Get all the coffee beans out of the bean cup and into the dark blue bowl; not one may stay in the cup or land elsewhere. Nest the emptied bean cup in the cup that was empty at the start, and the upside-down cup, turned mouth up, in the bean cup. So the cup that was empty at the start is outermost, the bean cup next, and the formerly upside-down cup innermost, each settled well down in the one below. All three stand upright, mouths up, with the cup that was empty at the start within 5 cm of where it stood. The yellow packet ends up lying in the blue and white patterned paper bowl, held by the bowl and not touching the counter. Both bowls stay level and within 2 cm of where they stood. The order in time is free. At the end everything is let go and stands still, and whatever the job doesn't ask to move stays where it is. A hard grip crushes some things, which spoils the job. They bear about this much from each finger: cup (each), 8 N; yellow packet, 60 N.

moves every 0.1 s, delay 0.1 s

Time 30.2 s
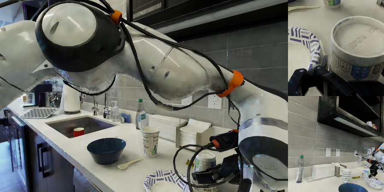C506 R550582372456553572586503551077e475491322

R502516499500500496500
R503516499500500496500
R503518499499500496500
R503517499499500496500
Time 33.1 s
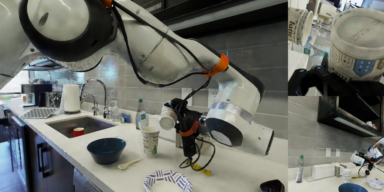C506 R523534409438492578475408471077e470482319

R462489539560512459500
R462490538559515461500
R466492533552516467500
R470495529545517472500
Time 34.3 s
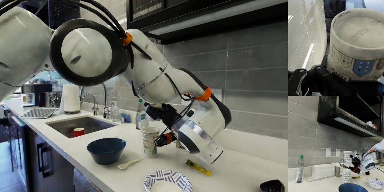C506 R509525426440455566427498432077e472488324

R490508505
R491506505
R494504504
R498502502
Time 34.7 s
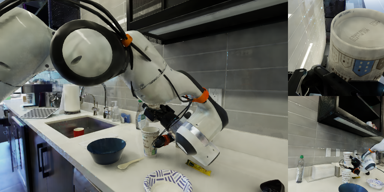C506 R506526427440455566426500433077e472488325

hold
R502499500
R502498500
hold
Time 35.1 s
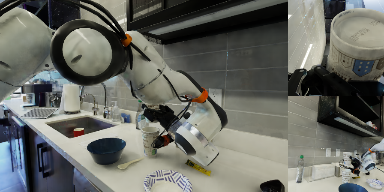C506 R506527427440455566426501433077e472488325

hold
hold
hold
hold
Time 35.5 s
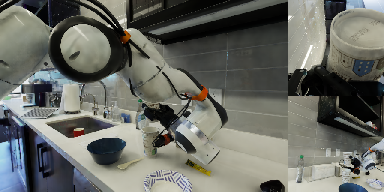C506 R506526427440456567426501433077e471487325

hold
hold
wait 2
R501500500500499501506
R501501500500499501506
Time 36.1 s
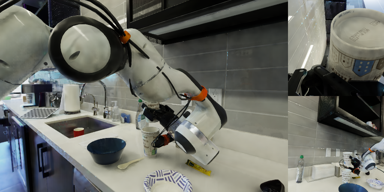C506 R506527428440456567426500433078e471487325

R501501500500499501505
hold
R500502500497499497500
R500504500493500494500
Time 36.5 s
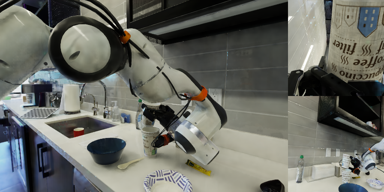C506 R506527428440456567426500433083e471486325

R500509500486500488500
R498512500480499482500
R496512500476498478500
R495512500474498476500
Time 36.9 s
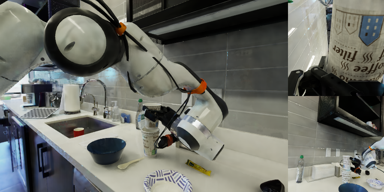C506 R507530428438467571425499434083e470484325

R495517499474498477500
R495523498475499478500
R495532496478499480500
R495539495480499482500
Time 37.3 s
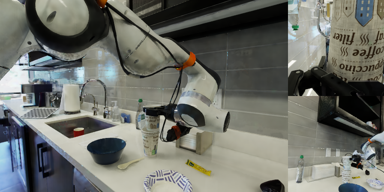C506 R507534429433504574426500433083e462475326

R496544493482499484500
R497546492482499486500
R497545492483499486500
R497543491483499485500
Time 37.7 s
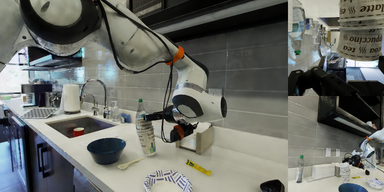C506 R508546428436528572425500433083e458472328

R498533491480499483500
R498524489477499480500
R499514489475499478500
R499507488474499477500
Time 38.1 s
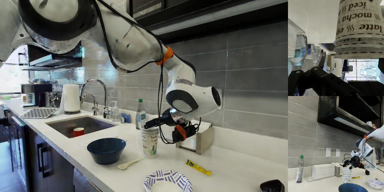C506 R509556427443551564425500434083e454469331

R499505487475499478500
R500506485475499479500
R502508482476499480500
R504510481476499480500
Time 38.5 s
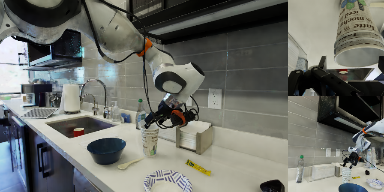C506 R511557426458577548425500433083e445463332

R505510480476499480500
R506510481477499480500
R508507479481499484500
R511505477485499487500
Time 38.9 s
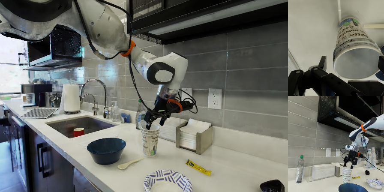C506 R513558422475593528425500433083e439461333

R514499473491499493500
R517493470495499497500
R515479473500499501500
R510467477503498505500
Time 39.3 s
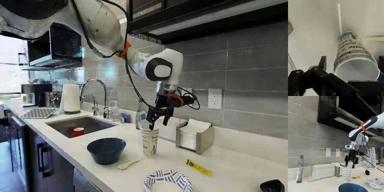C506 R518556417483596521424501435083e437459333

R504466482504496507500
R502470488505496507500
R499483493503496505500
R497495496502496504500
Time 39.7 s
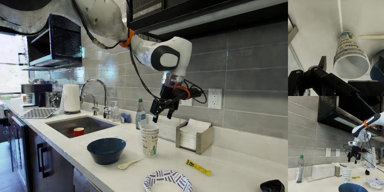C506 R521546412480595525423501436083e437458329

R496502498500495503500
R496504498500495502500
R496504498500495502500
R497504498500495502500
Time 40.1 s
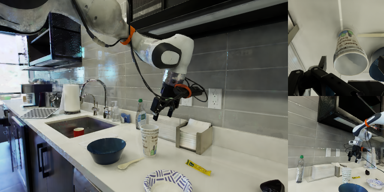C506 R521545412479594526424501435083e437457329

R498504499500496502500
R500503500
R501503501
R502502502
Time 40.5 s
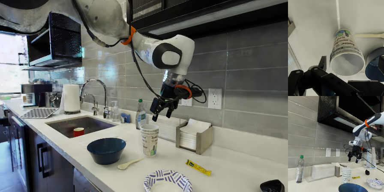C506 R520546411477594525426500433083e438457329

R502501502
hold
hold
hold
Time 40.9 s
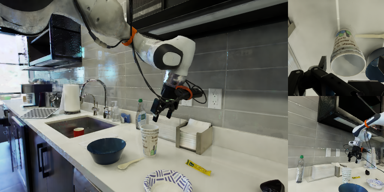C506 R520546412477594525426500432083e439458329

hold
hold
hold
R505502496498501499466
R510504494497502498466
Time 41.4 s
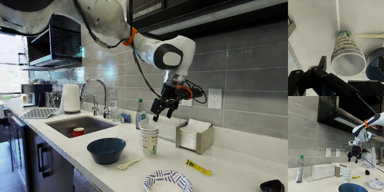C506 R521546412477594525426500432082e439458329

R526511486494503495469
R540517478490504492479
R560525469486505489489
R575531464483506486500
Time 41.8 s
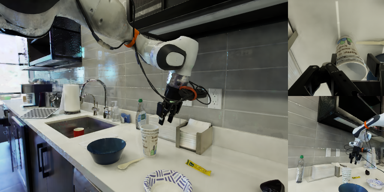C506 R525548409479595523426499433051e440459330

R580539465482507485500
R580545468482507484500
R563552478486505487500
R547557487489504489500
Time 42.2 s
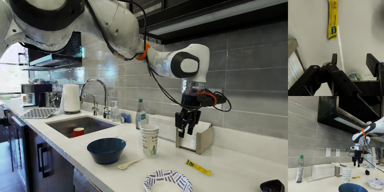C506 R546560396491599507422498437049e448468335

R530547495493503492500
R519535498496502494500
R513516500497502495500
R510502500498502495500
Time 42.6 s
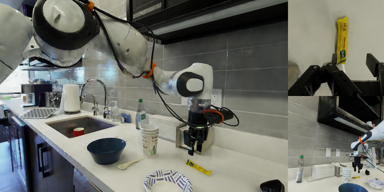C506 R554575394496600501421497439049e454475340

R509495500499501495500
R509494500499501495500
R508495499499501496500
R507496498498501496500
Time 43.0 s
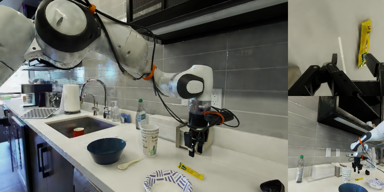C506 R555576394497600501421498439049e454476340

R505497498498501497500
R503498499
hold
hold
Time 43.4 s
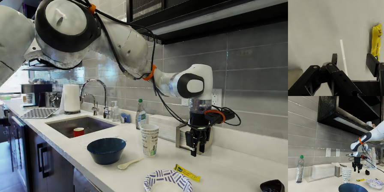C506 R556575394499600500420499439049e454476340

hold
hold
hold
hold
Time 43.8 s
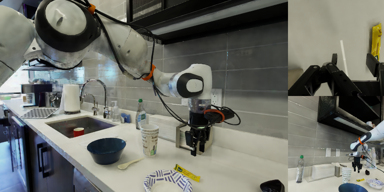C506 R556575394500600499420499440049e454476341

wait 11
R493502496
R488504493501499500500
R475508484501498500500
R464510477501496500500
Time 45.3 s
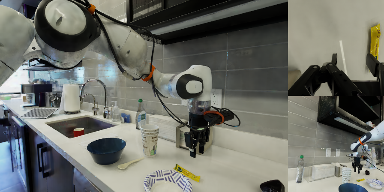C506 R555577393499600499420499440049e453475340

R459514475501495500500
R459516476502494500500
R469519483502495499500
R479522489502496499500
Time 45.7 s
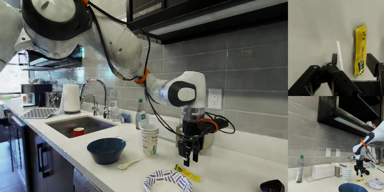C506 R547583387499600498421498438049e449470338

R487520494502497499500
R492519498502497499500
R496511501502497500500
R498505504502498500500
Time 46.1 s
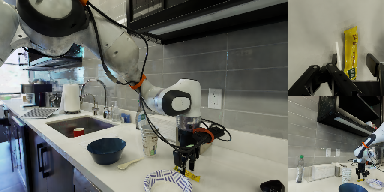C506 R543590384499600498422498437049e448469338

R500501505502498500500
R501500505502498499500
R501501505502498499460
R501501505502498500460
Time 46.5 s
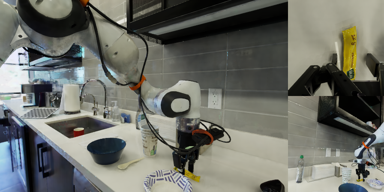C506 R542590384499600498422498437048e448469338

R500501504502498500460
R500501503502499500463
R500501501501500501472
R499501500501500501476
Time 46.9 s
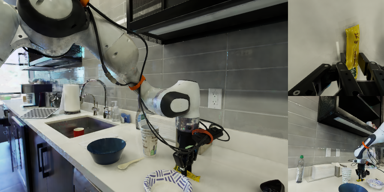C506 R543590385500600499424500436023e448469338

R499501500501500501476
R499501500501500501476
R499495500
R499489500
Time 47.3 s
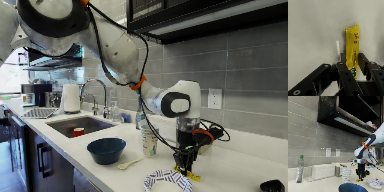C506 R543590385500600500424500436023e448469337

R497472498
R495455496
R486444486
R478440476
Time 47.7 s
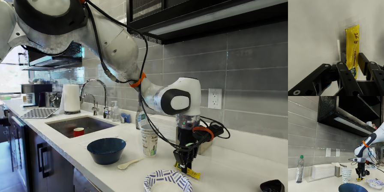C506 R543588385500600501424501436023e448468337

R466454461498499500490
R456470450
R445487442497499501490
R440498438
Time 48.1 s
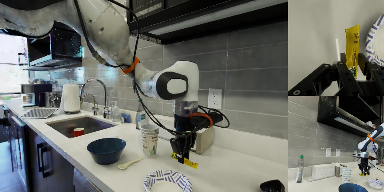C506 R537574377500600502424501435023e440458327

R446506446499498499490
R453511456
R467512471
R479513483
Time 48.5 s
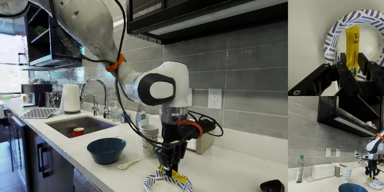C506 R525577364499600500425499434023e433451318

R489507491
R496502495
R499497497
R500495498
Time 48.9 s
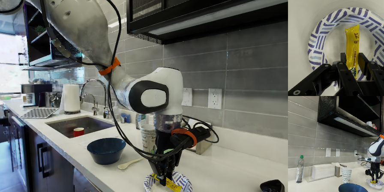C506 R519581360499600501425500434023e431450316

R500494498
R500494498
R500495498
R499496498
R499497498
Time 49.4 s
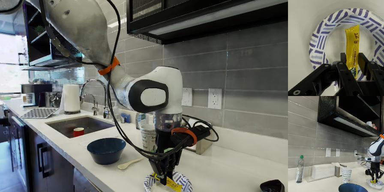C506 R520581360500600501426500433023e431450316

R499499499
hold
hold
hold
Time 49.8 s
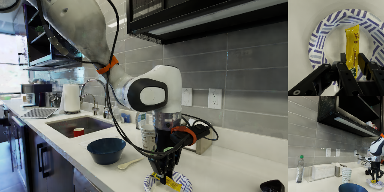C506 R520580359500600501426500433023e430450315

hold
R501504500
R501508499
R502512498
R503515498
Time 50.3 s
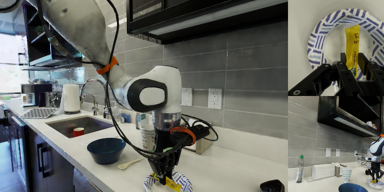C506 R519580359500600501426500433023e430450315

R504514499499500500527
R505512499499500501527
R505509500500500501527
R506507501500500500519
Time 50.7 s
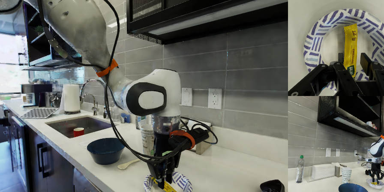C506 R519583358500600500426500433035e430450316

R506500502500500500510
R506495501
R506481501
R505468501
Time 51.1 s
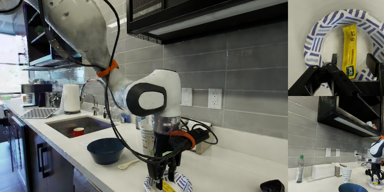C506 R519583358500600500426500433050e431450316

R503450500500500501534
R500437499500500502534
R498434499500500502531
R497438498500500502521
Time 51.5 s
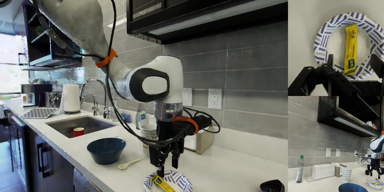C506 R521571359501600500426501433066e427448312

R496453498499500502513
R496467498
R496482498
R497492499
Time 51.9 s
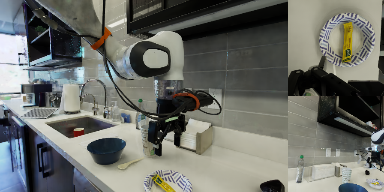C506 R521557359501600501426502433083e422446306

R498496499
R498497500
R498497500
R498497500
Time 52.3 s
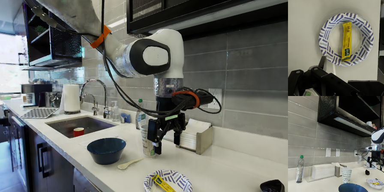C506 R521556359501600501426501433083e422446305

R499497500
R501498500
hold
hold
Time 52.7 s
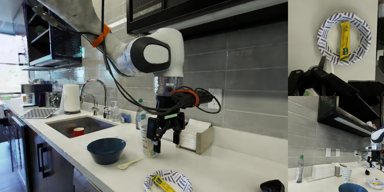C506 R520555359499600500426499433083e422446305

hold
R501502500
R501502500
hold
hold
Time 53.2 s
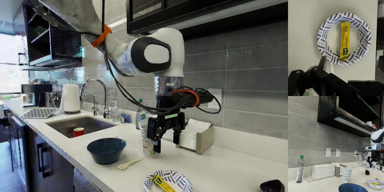C506 R520555359499600500426499433083e422446305

hold
hold
hold
hold
